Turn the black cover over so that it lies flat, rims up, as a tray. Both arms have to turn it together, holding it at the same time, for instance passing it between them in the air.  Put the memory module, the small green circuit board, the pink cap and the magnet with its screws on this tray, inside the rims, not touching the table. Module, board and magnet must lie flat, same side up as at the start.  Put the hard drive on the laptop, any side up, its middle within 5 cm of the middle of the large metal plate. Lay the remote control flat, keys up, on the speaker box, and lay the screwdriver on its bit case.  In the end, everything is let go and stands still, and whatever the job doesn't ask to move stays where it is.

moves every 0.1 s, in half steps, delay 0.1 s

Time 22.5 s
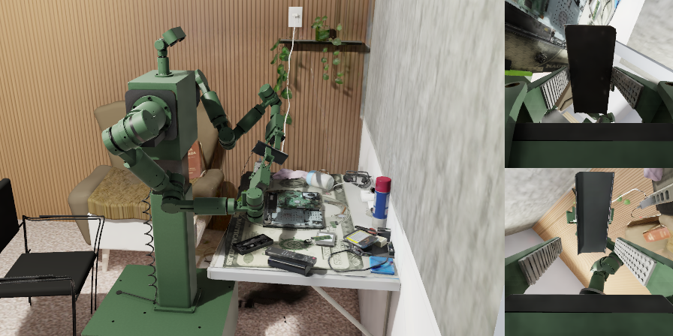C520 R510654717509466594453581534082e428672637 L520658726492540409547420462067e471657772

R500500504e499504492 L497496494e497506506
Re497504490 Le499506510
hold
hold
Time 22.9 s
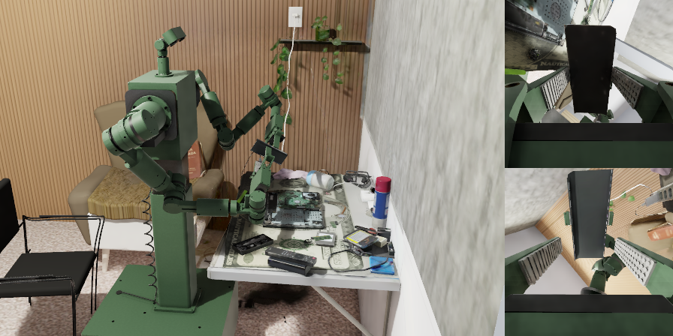C520 R510654718508464593453581536082e430672636 L519657725491537408547420463067e470658771

hold
R498490522
R496482543
R494482545
R496482541
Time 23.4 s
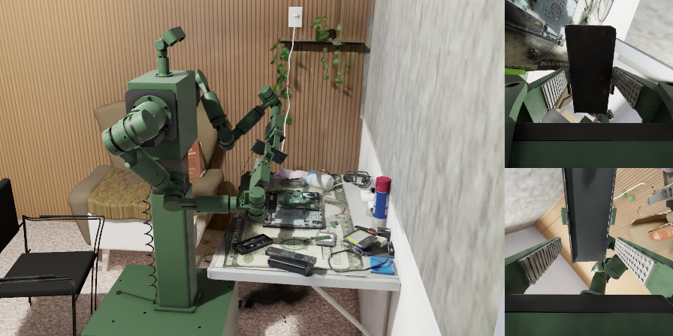C520 R510652724509464593453581536082e429671638 L519657725491537408547420463067e470658771

R498490522502498500495e501502494
R499498506502498500495e503506486
R500502498500500500495
R500500500500500500491
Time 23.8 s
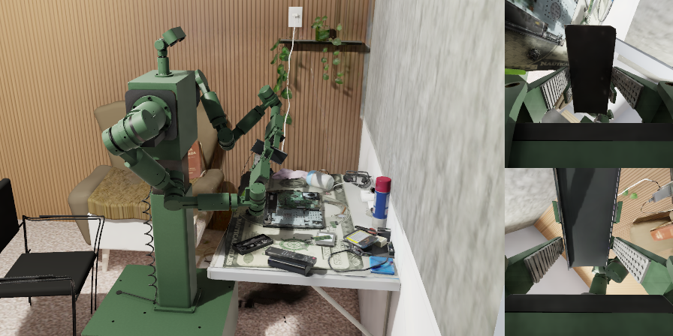C520 R509650728508463593453580536077e429670639 L519657725491537408547419463067e470658771

R500500500500500500491
R500500500500500500491
R500500500500500500491
R500500500500500500495
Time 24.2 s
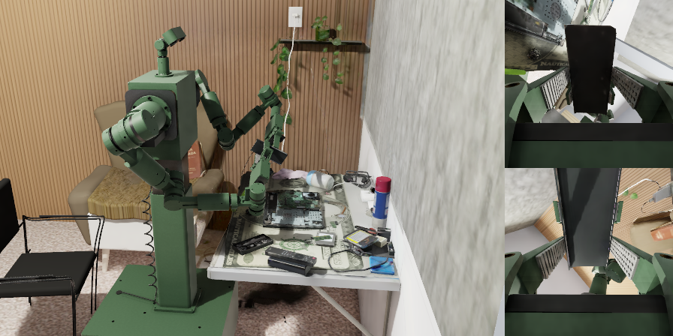C520 R509650728508463593453580536068e429670639 L519657725491537408546419463067e470658771

R500500500500500500495
R500500500500500500495
R500500500500500500505
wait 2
L500500500500500500516
